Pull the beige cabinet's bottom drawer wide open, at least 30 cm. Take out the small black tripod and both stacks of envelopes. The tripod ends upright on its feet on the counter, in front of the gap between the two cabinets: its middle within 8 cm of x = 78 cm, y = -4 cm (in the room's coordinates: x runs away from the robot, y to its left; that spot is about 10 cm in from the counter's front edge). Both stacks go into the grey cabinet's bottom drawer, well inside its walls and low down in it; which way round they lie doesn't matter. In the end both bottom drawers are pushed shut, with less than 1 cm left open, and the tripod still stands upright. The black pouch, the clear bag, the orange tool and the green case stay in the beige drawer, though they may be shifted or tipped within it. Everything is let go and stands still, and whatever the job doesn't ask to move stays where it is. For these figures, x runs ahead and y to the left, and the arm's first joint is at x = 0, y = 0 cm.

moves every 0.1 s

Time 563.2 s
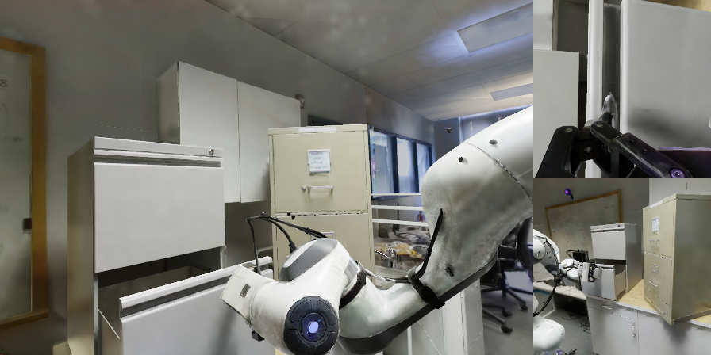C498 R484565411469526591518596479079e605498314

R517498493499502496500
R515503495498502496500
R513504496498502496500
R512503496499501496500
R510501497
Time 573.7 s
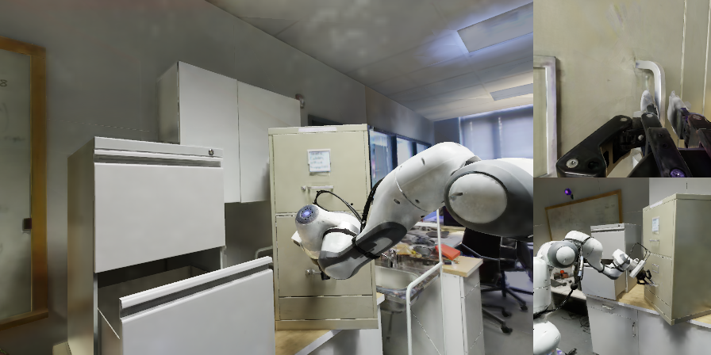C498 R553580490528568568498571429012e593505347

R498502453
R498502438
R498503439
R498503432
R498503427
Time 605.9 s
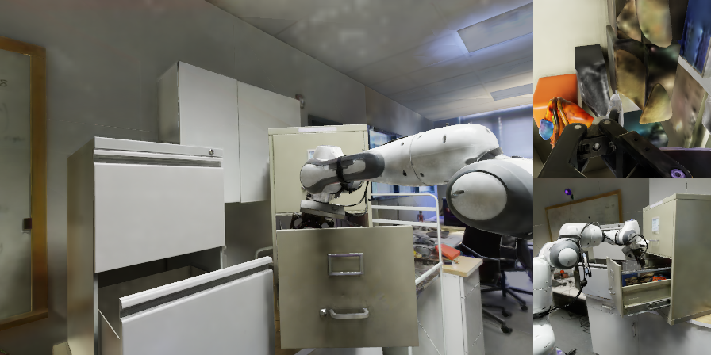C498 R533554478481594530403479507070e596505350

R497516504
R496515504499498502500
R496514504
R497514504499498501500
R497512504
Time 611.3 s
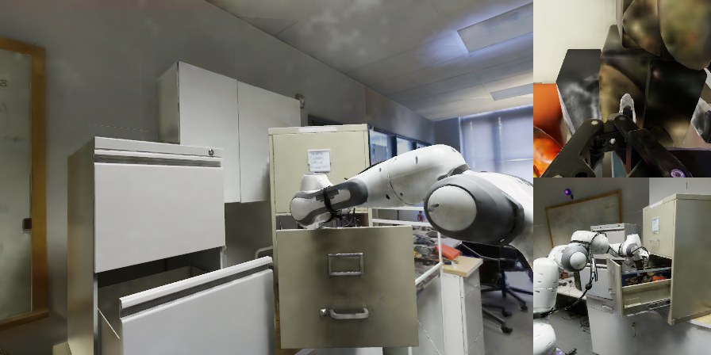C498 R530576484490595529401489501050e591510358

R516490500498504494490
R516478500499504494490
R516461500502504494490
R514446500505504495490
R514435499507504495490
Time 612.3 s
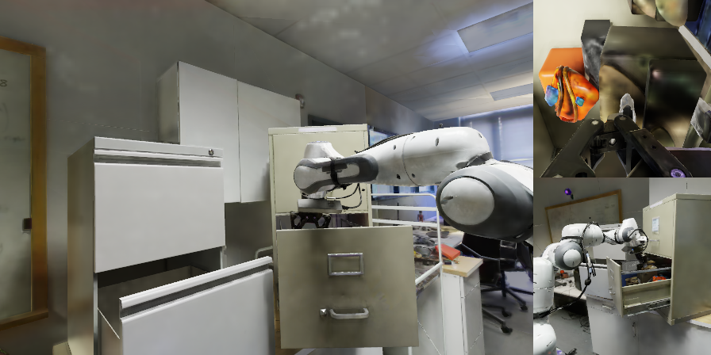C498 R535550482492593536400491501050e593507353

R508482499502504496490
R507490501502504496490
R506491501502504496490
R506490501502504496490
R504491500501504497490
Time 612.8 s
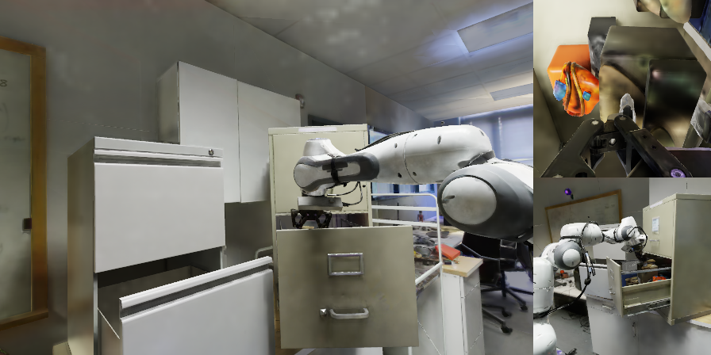C498 R536547482495593537400494503050e593507352

R502492500501503499490
R501495501
R500499502
hold
hold
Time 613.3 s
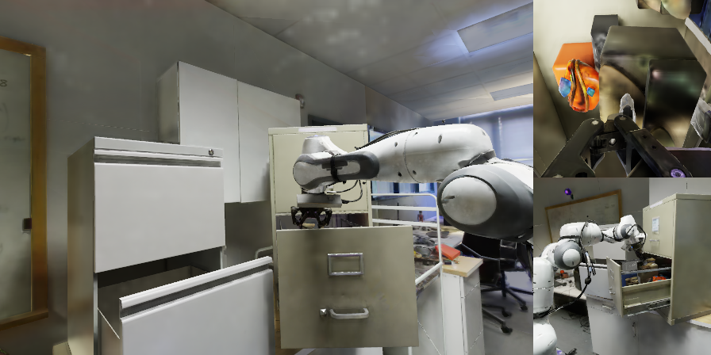C498 R537545482497592538400494505050e593507352

hold
hold
hold
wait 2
R499490493498499500490
R499482486495499500490
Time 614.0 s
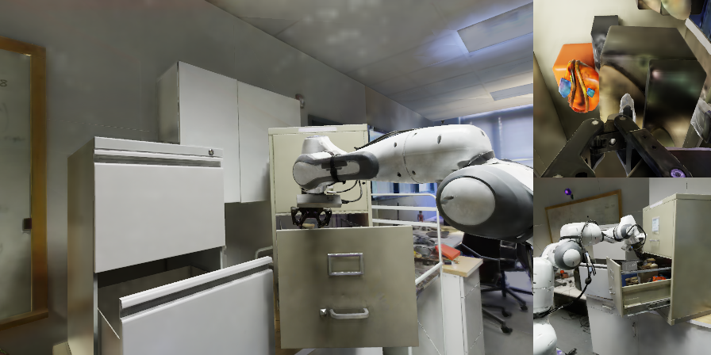C498 R537545482497593538400495505050e592507352

R498478473495499500490
R495479463497499501490
R493482455
R495489460
R499480451500500503490
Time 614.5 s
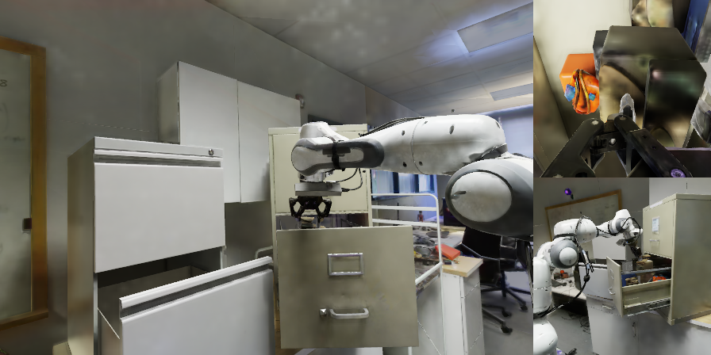C498 R535536472497593535400495505050e593505347

R502471445501501504490
R506455445503503506490
R508443447505504508490
R505437453505505510490
R501436457505506512490
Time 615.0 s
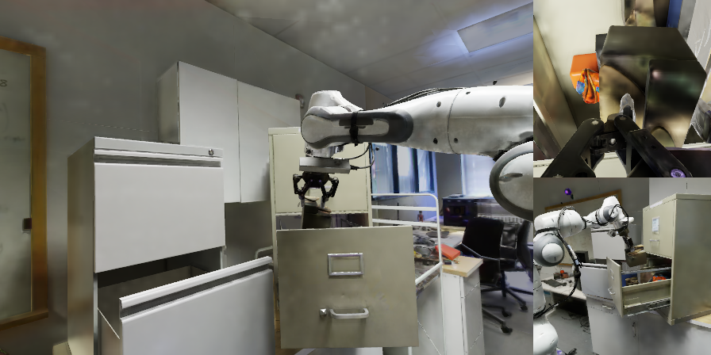C498 R536516458493590542401488509050e599500335

R480446462502507515490
R460454466500508518490
R447471473497507518490
R442485481495506516490
R442494487494506515490
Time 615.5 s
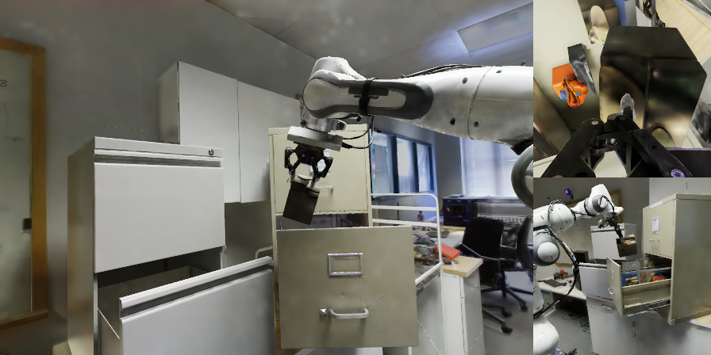C498 R524500446481587545407470519050e599500332

R456499494495504511490
R456501495495504511490
R454501494494504512490
R448500492494504513490
R457499493496503511490
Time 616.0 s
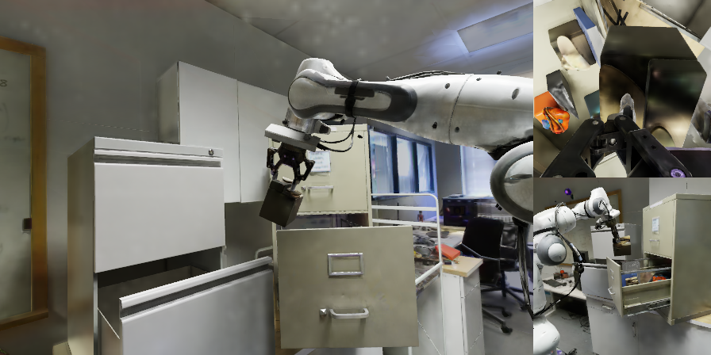C498 R510501444475587542412461528050e594501336

R455503493496503510490
R454506493495504510490
R449510492494505511490
R457508494496503509490
R458512494495503508490
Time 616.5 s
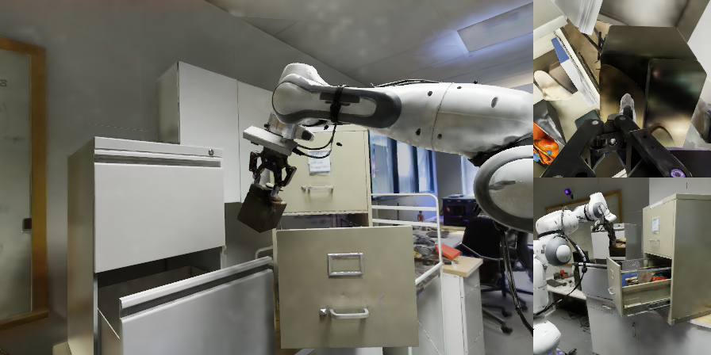C498 R496505441471587539417456536050e590503339

R459516493495504507490
R456520492494505507490
R463515494496504506490
R464519494496504505490
R465522494496504504490
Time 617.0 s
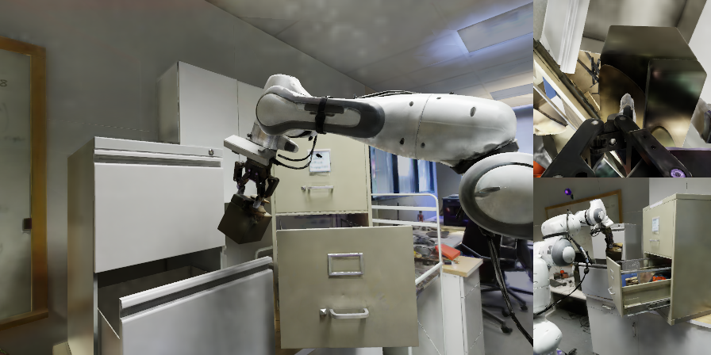C498 R484512437469588535422455543050e586505342

R463526493496505503490
R470521496497504502490
R469522495497504502490
R467523495496505502490
R464527494496505502490
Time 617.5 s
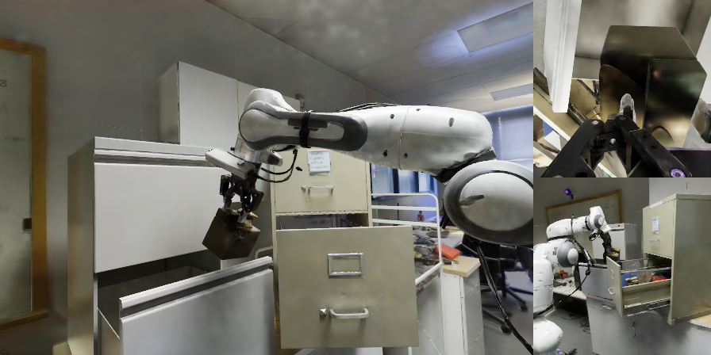C498 R473522434471590531425458551050e581507344

R470521496497504502490
R468522496497504502490
R467523495496505503490
R464526494495506503490
R470521495497504503490
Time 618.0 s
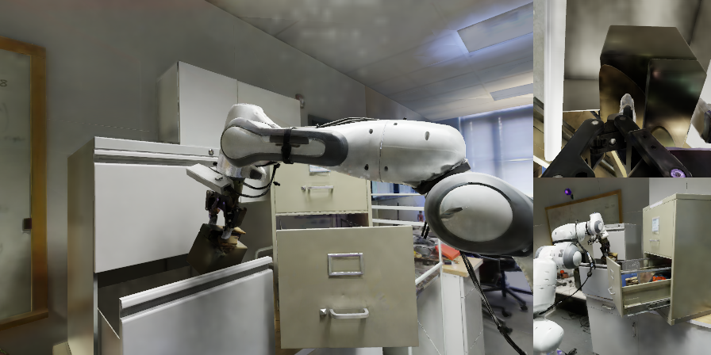C498 R463533431473592528428461558050e574511347

R471524496497504501490
R472528497497504500490
R470532496496505500490
R476525497496504500490
R481529498497504498490
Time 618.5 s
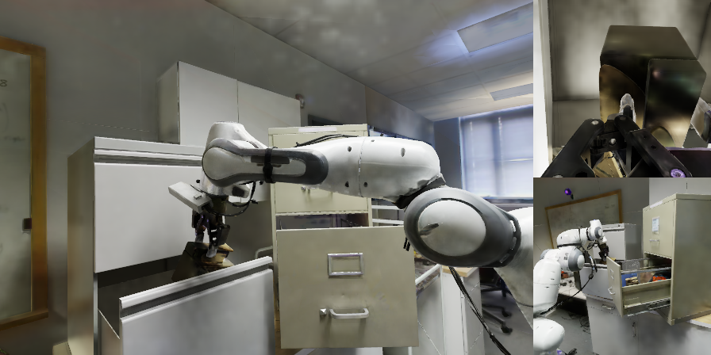C498 R455543429475594526430465562050e568516350

R485533499497504496490
R488538498497504494490
R492544499497504492490
R497546502498504490490
R501546504498503490490
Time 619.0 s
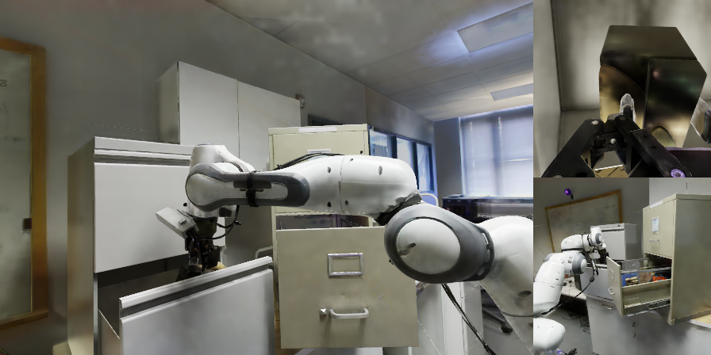C498 R451558429485596524431473567050e561522353

R504545505499503489490
R506545505499503489490
R508543505499502488490
R510543502498502488490
R511542501497501488490
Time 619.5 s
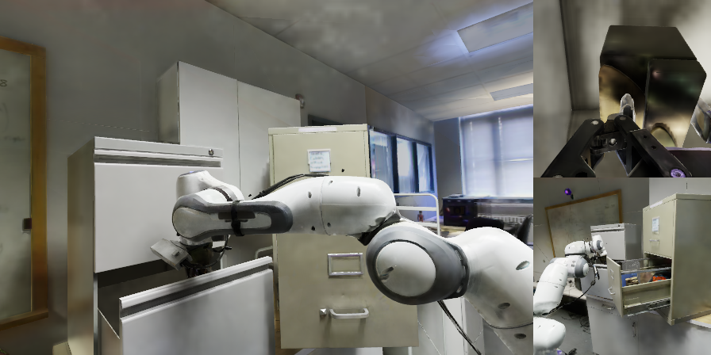C498 R453578431502597522429485569050e555530355

R510536500496501490490
R510530498495501492490
R509524497495500494490
R509518497495500495490
R509514496495499496490
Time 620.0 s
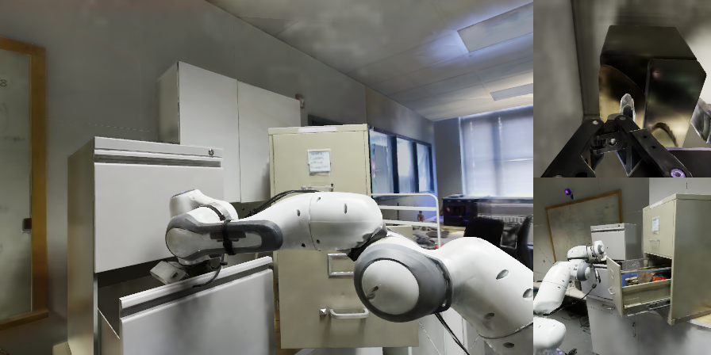C498 R456590430512598518430495571050e551536357

R508510496495499496490
R506509496496499498490
R503509497497498499490
R502509497497498500490
R502510497
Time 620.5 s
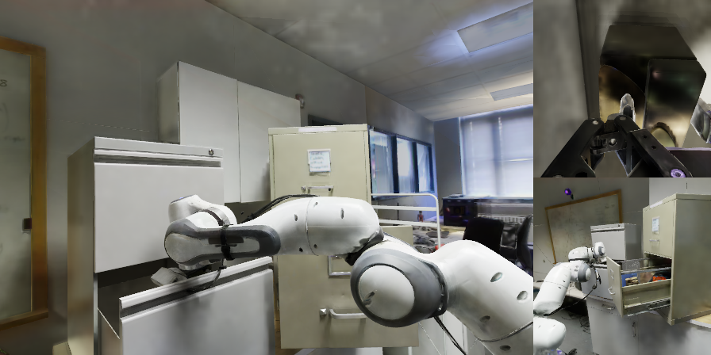C498 R458593430514598516430499571050e550538358

R502511498
R502509498
R502507498
R502504498
R502503498
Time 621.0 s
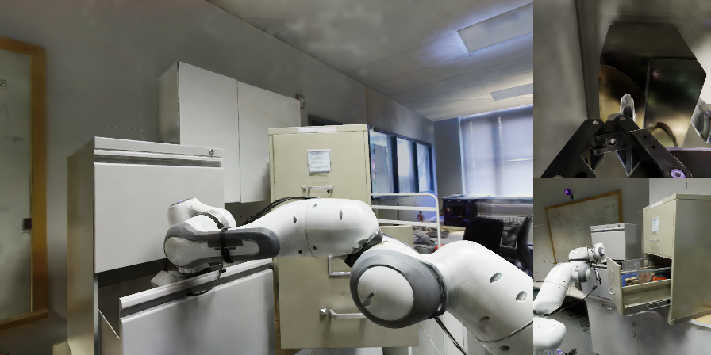C498 R457595430515598516430499571050e550538358

R502503498
R502503498
R502503498
R502503498
R502503498
R502503498
R502504498
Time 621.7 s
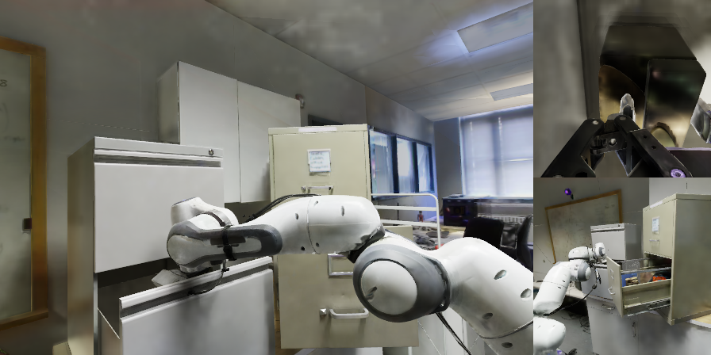C498 R458595430513598515429499570050e551536358

R501504499
R501504499
R501504499
R502503499
R502503500500501498520
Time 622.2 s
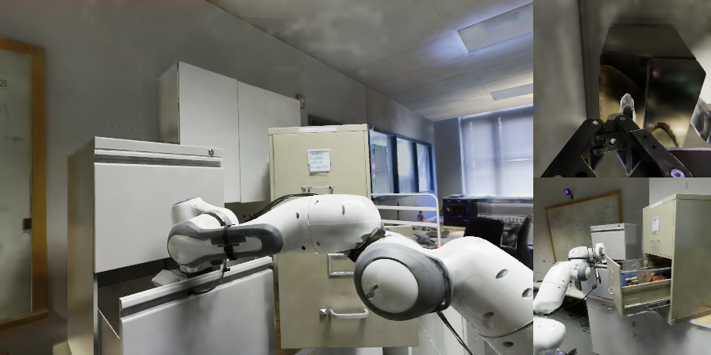C498 R458595429513598514429499570049e552535358

R502503500500501498520
R502503500500501498520
R501501500500501499515
R499498500501500500507
R498497499
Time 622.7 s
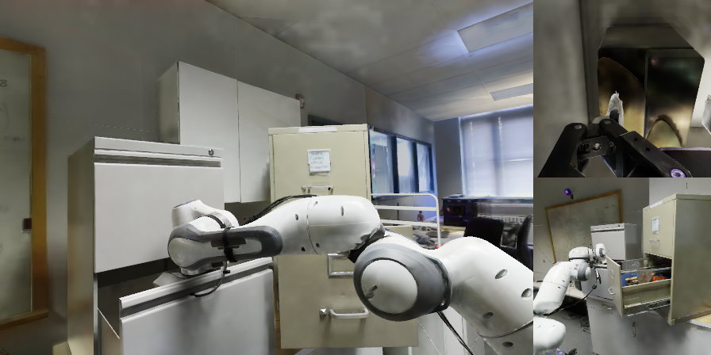C498 R459596429514598514429500570070e551536358

R498497499
R498497499
R498497499
R499497500
R499497500
R500497501
R497479505503501502500
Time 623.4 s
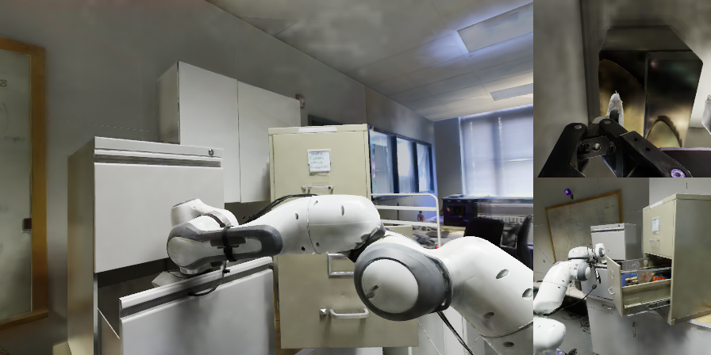C498 R458595429513598514428499570070e552535357

R494462508505501505500
R497444513505501509500
R502433515504502511500
R509429518501502514500
R514429520498502517500
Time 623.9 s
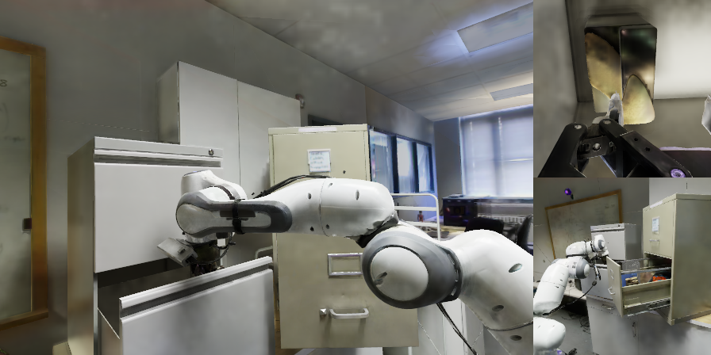C498 R458573434501598520431486571070e556530356

R521433520496498517500
R526436520497495516500
R535442517499490513500
R541447514500487510500
R549454511502483507495
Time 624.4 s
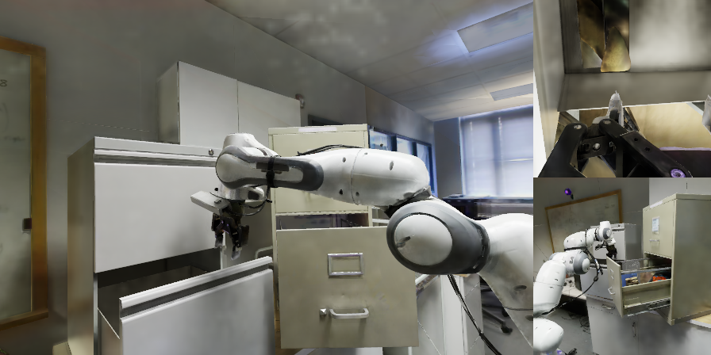C498 R470547444483597520430474566069e568520357

R554458509504480505495
R557462509505478503493
R560464508506477502500
R555471506505478501495
R548478504505480501500
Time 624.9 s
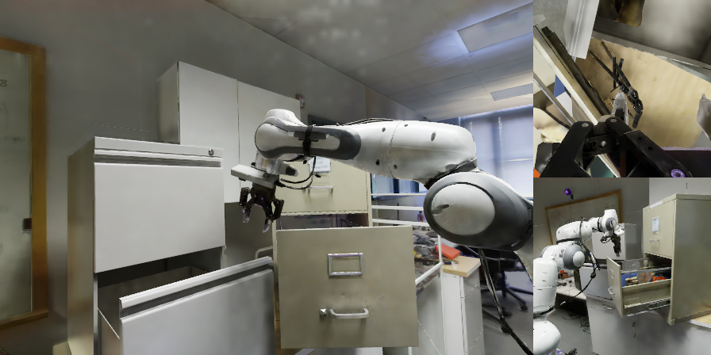C498 R491530450475594522417467545061e582510352

R543483504504482502500
R528492502502487502500
R530498503502488502500
R534502505502487502500
R541503507501486503500
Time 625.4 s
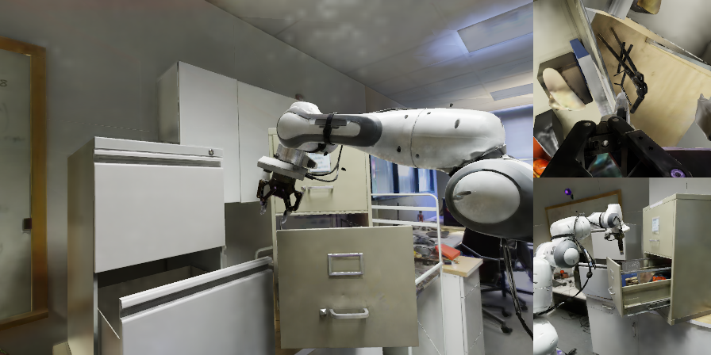C498 R505525452471593521411465529059e590506347

R534503505501489503500
R535509505500490503500
R534516503500490503500
R538521504499489504500
R530518503499492504500
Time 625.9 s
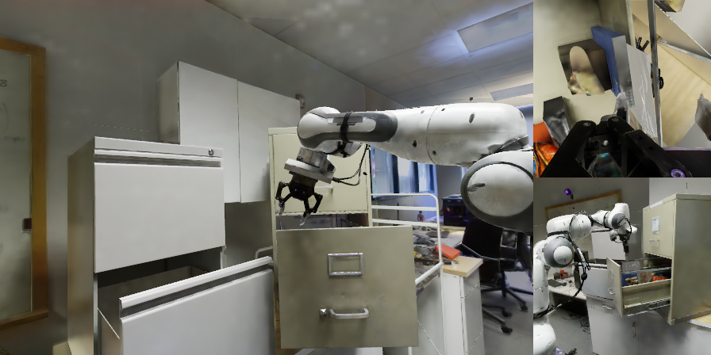C498 R517527454467593518409464519059e595503344

R531521503499492504500
R530524502498492504500
R533529502498491505500
R526523502499493504500
R521529501499493505500
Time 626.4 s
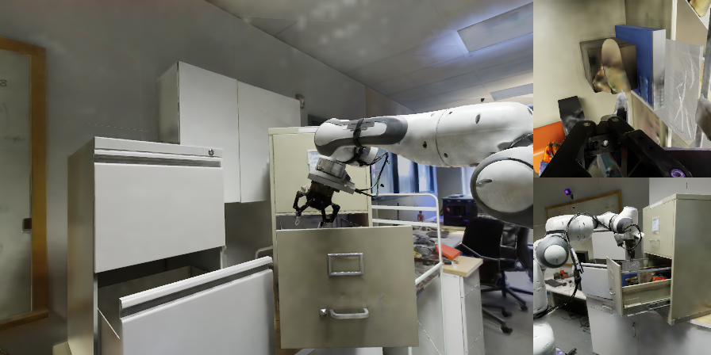C498 R531536457463592511408462512059e600502342

R515535498498493506500
R513540497497492507500
R511534498498494506500
R508531499499495506500
R504526498499496506500
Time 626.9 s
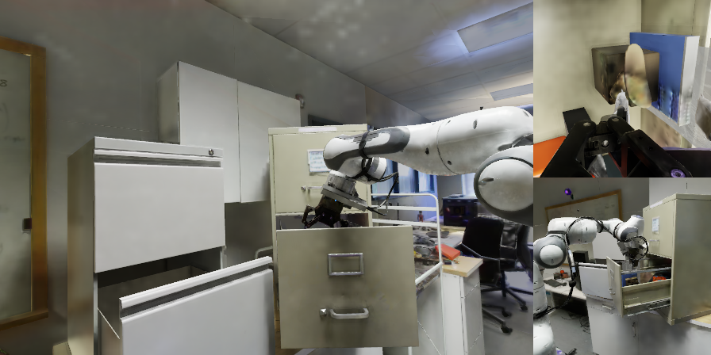C498 R536549457457590505410457507059e602501341

R501523497499496505500
R501521498499497505500
R501517499500497504500
R500514500500498504500
R500512500501498504500
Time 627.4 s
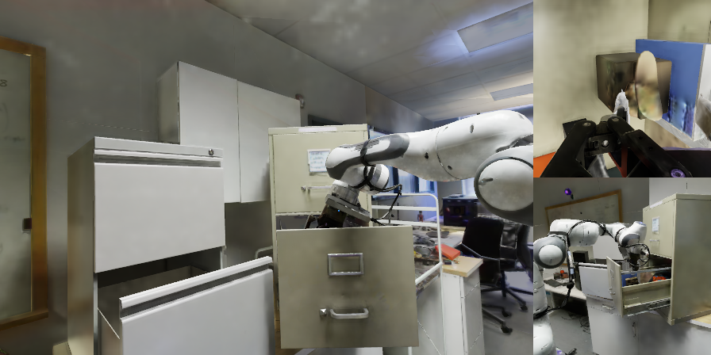C498 R536555456455589501411455505059e602501341

R500511500501498504500
R500511500501498504500
R500511500500499504500
R500508501500499503500
R500504501
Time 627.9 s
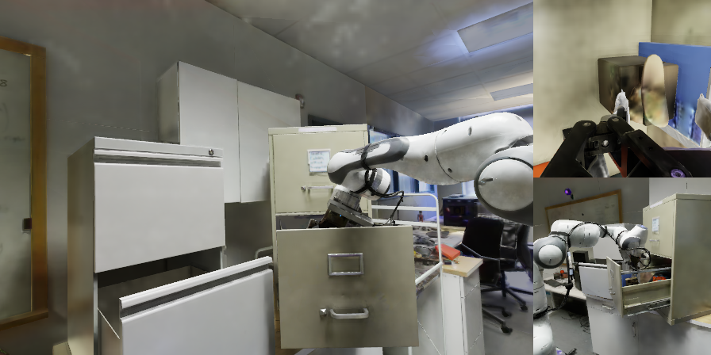C498 R537559455453588500412453505059e602501341

R499502502
R498501502
R498501502
R498501502
R499501502
hold
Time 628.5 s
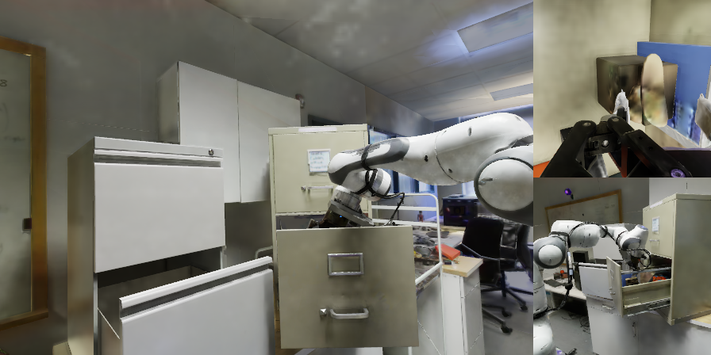C498 R536559456452588500412452504059e602501341

hold
hold
hold
hold
R491511500
R482523500
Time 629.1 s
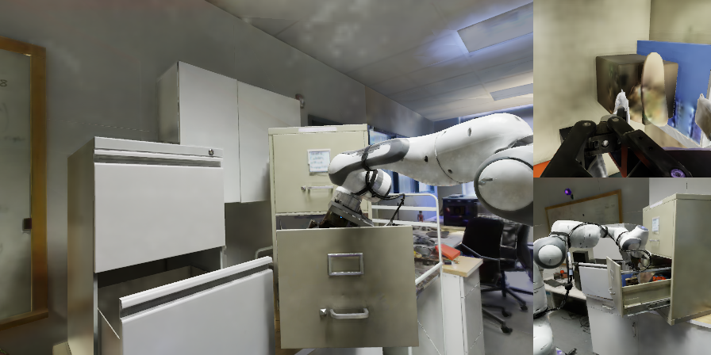C498 R536560456451587500413451504059e602502341

R477531500
R474534500
R478529501
R483522502
R487517503
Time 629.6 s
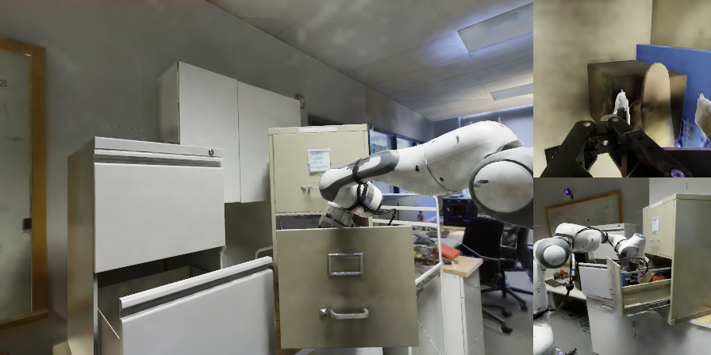C498 R529571456452587500413452504059e600502343

R489515503
R489515502
R488516502
R490517502
R491519501
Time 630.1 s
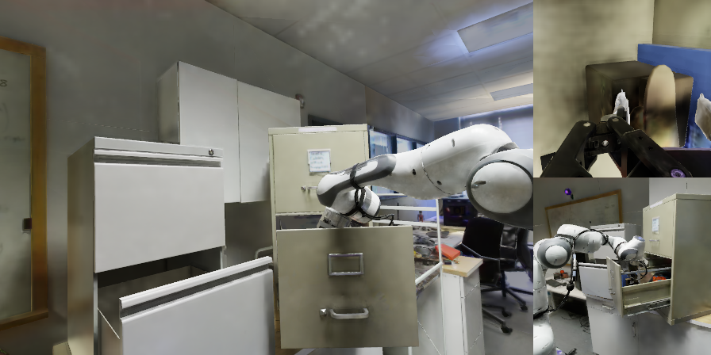C498 R528574456451587501413451504059e600502343

R492518501
R492518501
R497516501500499500511
R502515500500499500511
R507515500500499498518
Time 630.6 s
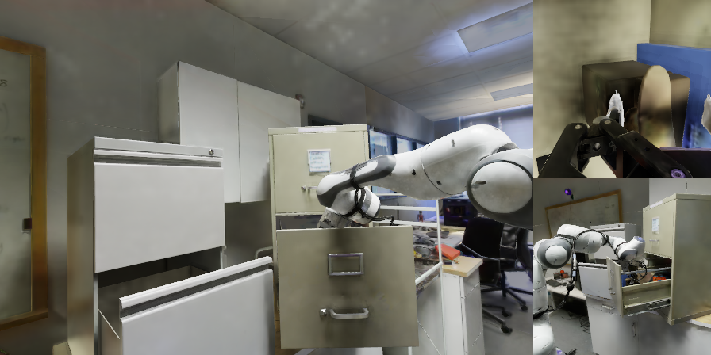C498 R527574456450587501413450504070e600502343

R514515499499499495509
R519517499499499490508
R523519499499499485500
R526520498498499480500
R526521498497500478500
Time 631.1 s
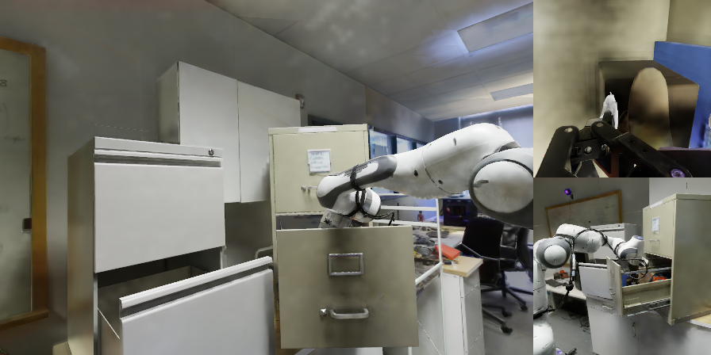C498 R531575456456590502410456502079e600502343

R518518498496500482500
R511515499496501488500
R505512500496501492460
R503511500496501494460
R503510500496501494460
